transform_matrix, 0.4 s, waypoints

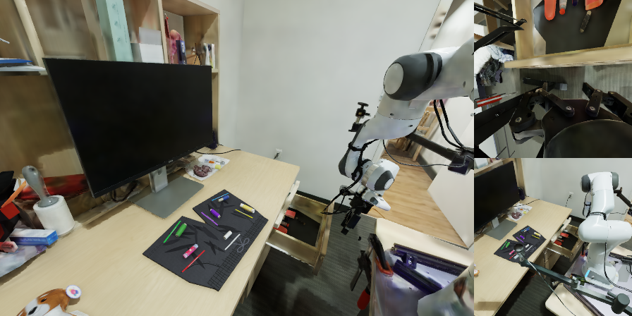R 204 -396 -112, 20 37 -91, 4 -93 -37, 87. Camera 277 390 526, 49 -75 -45, -82 -57 6
matrix: 0.979 0.043 0.197 0.204 -0.033 -0.930 0.367 -0.396 0.199 -0.366 -0.909 -0.112; gripper: 0.087

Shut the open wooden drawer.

matrix: 0.915 0.064 0.398 0.276 -0.088 -0.932 0.351 -0.394 0.393 -0.356 -0.848 -0.102
